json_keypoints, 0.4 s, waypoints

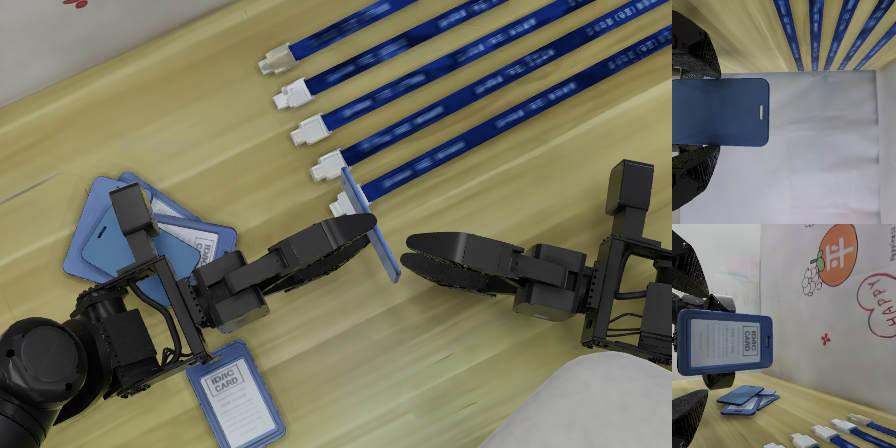R 311 -83 145, 64 77 0, 1 -1 -100, 88. L 340 -67 146, -1 -100 -1, -1 -1 100, 68. Camera 192 41 1020, 18 -9 -98, -44 -90 0
{"right": {"points": [233.7, -174.8, 145.6, 310.2, -82.0, 199.2, 310.8, -83.1, 91.1]}, "left": {"points": [340.6, 53.5, 147.0, 339.3, -66.9, 190.0, 340.0, -66.2, 102.0]}}

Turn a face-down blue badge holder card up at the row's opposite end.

{"right": {"points": [234.1, -167.4, 145.0, 310.5, -75.2, 199.4, 310.9, -75.0, 91.4]}, "left": {"points": [338.0, 43.7, 145.3, 337.9, -76.4, 183.1, 337.9, -76.2, 107.0]}}
